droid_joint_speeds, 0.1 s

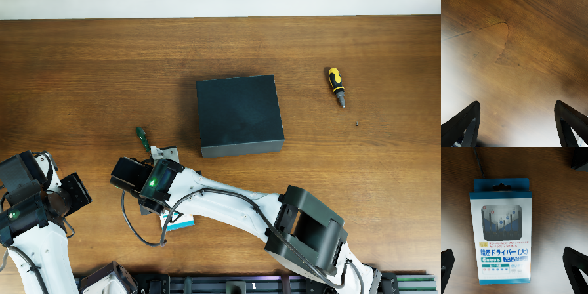R joints 66 124 99 -58 11 54, 212 145 73, 21 4 -98, 20 -98 0, 102. L joints 31 56 42 -52 0 -1, 191 367 139, 33 20 -92, 52 -85 0, 69. Camera 23 36 903, 34 0 -94, -1 -100 0

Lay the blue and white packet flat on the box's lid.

[-0.01, 0.00, 0.01, -0.04, -0.02, 0.00, 0.00, -0.01, 0.00, 0.00, 0.00, 0.00, -0.01, 0.32]
